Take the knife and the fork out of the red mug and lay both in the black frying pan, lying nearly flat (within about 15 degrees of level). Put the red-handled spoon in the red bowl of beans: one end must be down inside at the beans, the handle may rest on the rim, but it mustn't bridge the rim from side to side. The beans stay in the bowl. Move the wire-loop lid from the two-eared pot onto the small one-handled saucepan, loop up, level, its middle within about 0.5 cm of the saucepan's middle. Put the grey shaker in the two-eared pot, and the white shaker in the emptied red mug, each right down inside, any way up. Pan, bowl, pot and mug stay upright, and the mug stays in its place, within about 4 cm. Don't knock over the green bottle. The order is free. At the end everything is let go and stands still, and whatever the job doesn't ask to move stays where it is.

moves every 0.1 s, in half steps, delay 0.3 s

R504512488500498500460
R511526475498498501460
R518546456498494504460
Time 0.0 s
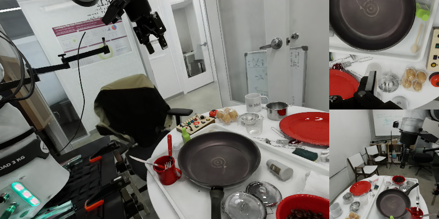C520 R495506398518598508444503583084e390399332

R529560443498492504460
R537570433498490504466
R530552449498492501475
R530554449498492501484
R530554449498492501493
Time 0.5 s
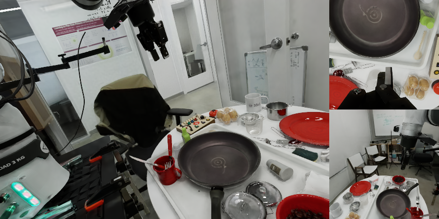C520 R496512392515599507443502582050e393399333

R532562441498490501500
R528550450500492500500
R529554447498492501500
R529556447498492501500
R532562441498492501500
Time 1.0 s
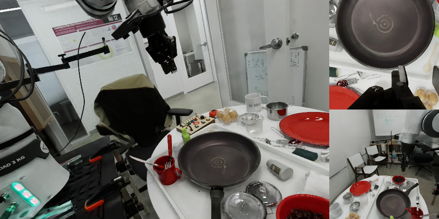C520 R501522383512599506440502580029e400399334

R528550453500492500500
R528554450499492503500
R530558449499492503500
R535564442499492503500
R533550454501494502500
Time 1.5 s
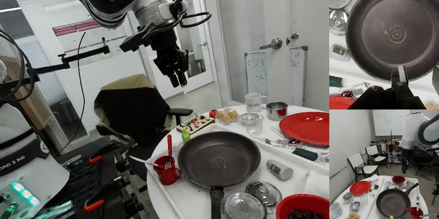C520 R505532373510599505437503577029e408400336

R537554452501494502500
R540556450501492502500
R542562442498492501500
R539550453498494501500
R540554450498494501500
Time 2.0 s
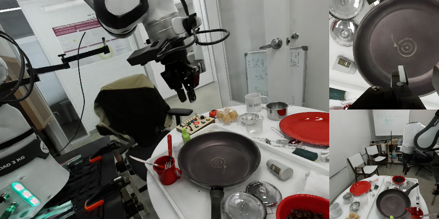C520 R507543363507600504434502575029e417402338

R542558449499492503500
R544564441499492503500
R538552451500492500500
R542556449500492500500
R542558449498492501500
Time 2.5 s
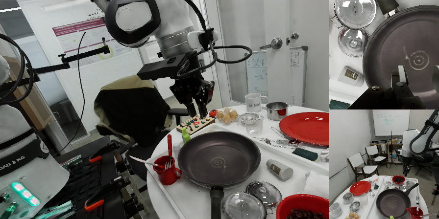C520 R511553354504600503431501572029e427406340

R545564443498492501500
R540554455500494500500
R541558452500494500500
R540562450501492502500
R544568445499492503500
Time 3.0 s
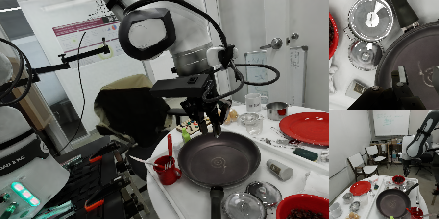C520 R515563343502600501428501569029e438412340

R540554457500494500500
R538564466500494500500
R532568476
R530568480
R527558483
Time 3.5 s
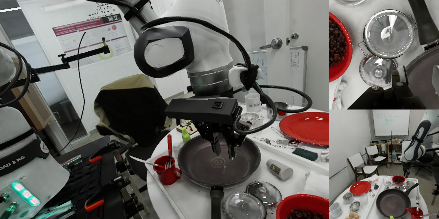C520 R519573334499600499425500567029e448419338

R524552490
R521544497
R519538500
R517532501
R517526501
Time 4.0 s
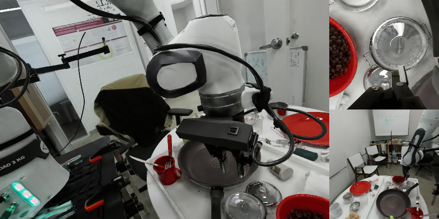C520 R521584330498600499424500565029e456426336

R517522501
R516520500
R516520500
R516520500
R516516500
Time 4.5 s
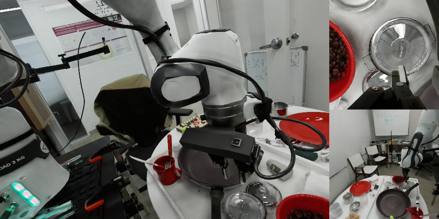C520 R521589330498600499424500565029e459430336

R516510500
R516506500
R516502500
R514502501
R512502500
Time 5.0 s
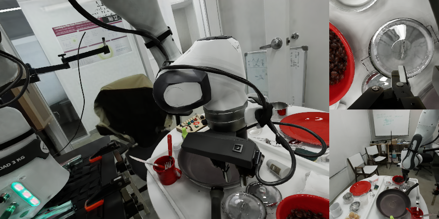C520 R521592330498600499424500565029e461432336

R506502499
hold
hold
hold
hold
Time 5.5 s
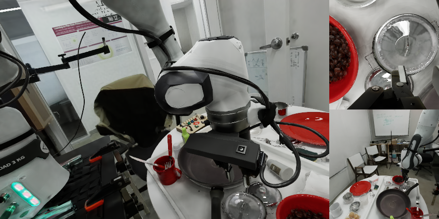C520 R523592330500600500424500565029e461433335

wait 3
R499512498500502500500
R499526498500506500500
R500554496500512500500
R500572496500514500500
R502578496498516501500
R503574498498516501500
R507562500500512500500
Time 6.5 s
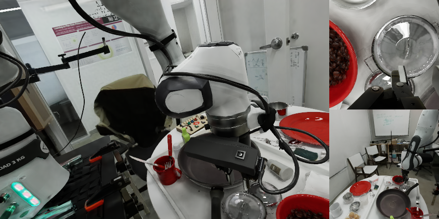C520 R523595330500600500425500567029e463435335

R510550501500510500500
R510538501500508500500
R507524500500508500500
R507520500500506500500
R505518501
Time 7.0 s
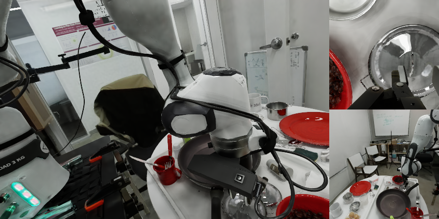C520 R522607329499600500429500571029e468444335

R504518502
R504520502
R503518501
R503518501
R503512501
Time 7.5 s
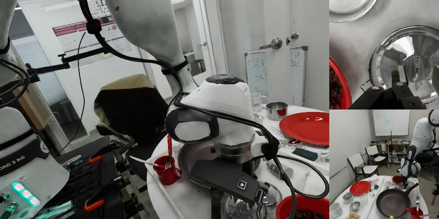C520 R523611329499600500430500571029e470448335

R503508501
R504504502
R504502502
hold
hold
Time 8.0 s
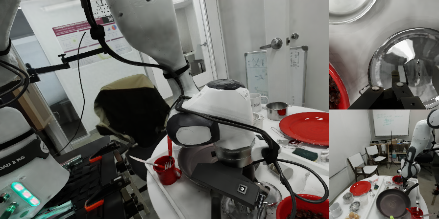C520 R523613329499600500430500571029e471450335

hold
hold
hold
hold
hold
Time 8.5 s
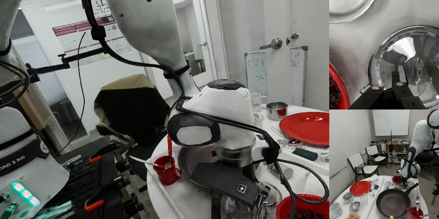C520 R523613329499600500431500573029e471450335

R499500498500500500470
R499500498500500500470
R499500498500500500472
R500500500500500500481
R500500500500500500491
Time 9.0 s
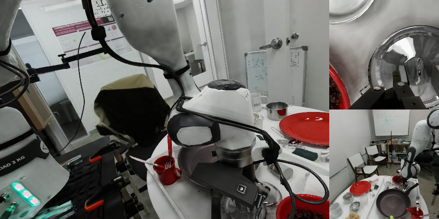C520 R523613329499600500432500573023e471450335

hold
hold
hold
hold
hold
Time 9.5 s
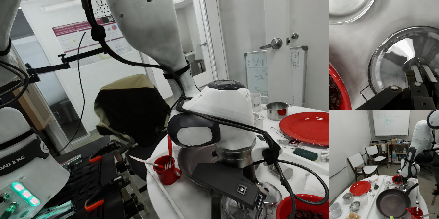C520 R523613329499600500432500573002e471450334

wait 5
R500498500
R500490500
R500480500
R500444500500498500498
R500408500500496500498
R492386484500492500498
R479376466499492503498
R465404435500490507498
R459438413500490507498
R457468402500490507498
R456488400500488507498
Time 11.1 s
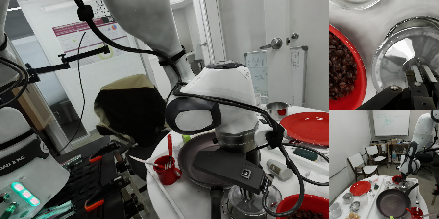C520 R527602327503600500430502572002e467443333

R462494413501488506498
R468494428501490506498
R477494451503490505498
R481494465503490505498
R484496474503492505498
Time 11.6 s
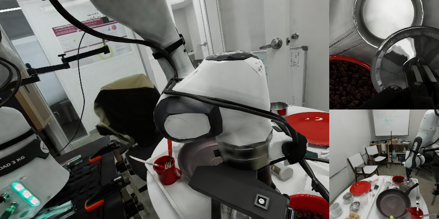C520 R523598309502600499428502569002e464438324

R487496478503492505498
R488498479503492505498
R489498481503492505498
R489498486501494506498
R491498485501494506498
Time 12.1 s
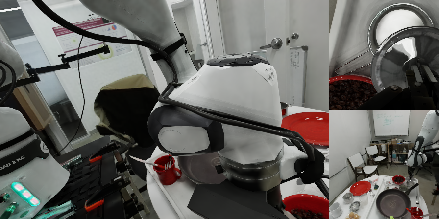C520 R521598301502600499426502567002e463438318

R491500485501494506498
R491500485501494506498
R492500486503494505498
R492498491503494505498
R495498496503494505498
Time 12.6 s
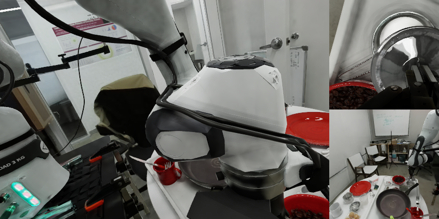C520 R520598299502600499426502567002e463438316

R496498500500494504498
R497498502500494504498
R495498503501496506498
R497498502500496504498
hold
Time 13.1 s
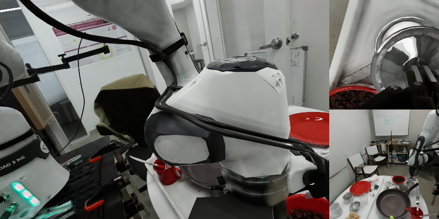C520 R520598297502600499425502566002e462438315

hold
hold
R496498498
R498498497
R498498497
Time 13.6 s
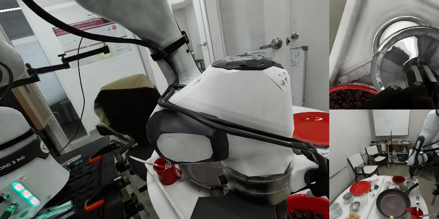C520 R519598298500600500424500565002e463438315

hold
hold
hold
hold
R501512502
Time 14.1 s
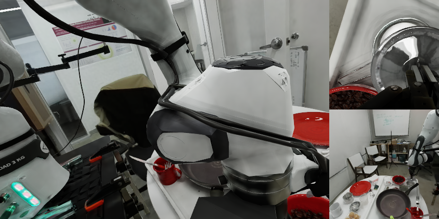C520 R519598297500600499424500564002e463439316

R503524501
R504548500
R508564498
R512572497
R514566496
R517558497
R519548496501502495498
R519540496500502493498
R518536499500502493498
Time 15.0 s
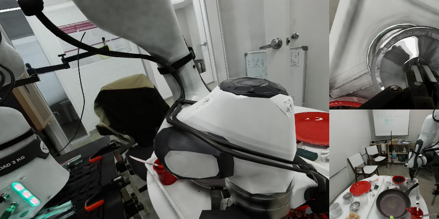C520 R518606297497600500423498564002e466444315

R515534498500502493498
R515534498500502493498
R513530499500502493498
R513526499500502493498
R513524499500502493498
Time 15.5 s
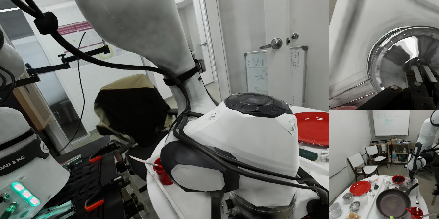C520 R518611297497600500423498564002e468449315

R514520501500502493498
R514516501501502495498
R514514501501502495498
R512512500501502495498
R510512501501502495498
